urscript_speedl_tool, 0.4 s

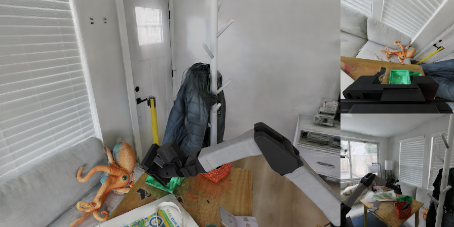R -82 547 684, -64 47 61, 44 -42 79, 30. Camera 623, -2 36 93, 100 6 0

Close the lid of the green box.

speedl(in_tool([-0.014, -0.031, 0.084, -0.01, 0.02, 0.00]), a=5)
rq_move(151)
